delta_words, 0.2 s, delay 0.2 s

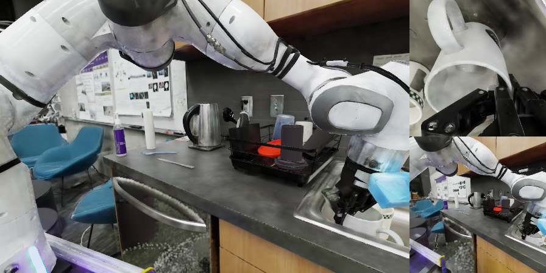R 311 289 421, -5 96 28, -100 -3 -8, 8. Camera 394, -1 19 98, 100 3 0

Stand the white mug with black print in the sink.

R right 10 down 18 near 8 tipnear 1 cw 1 tipright 2 close 8
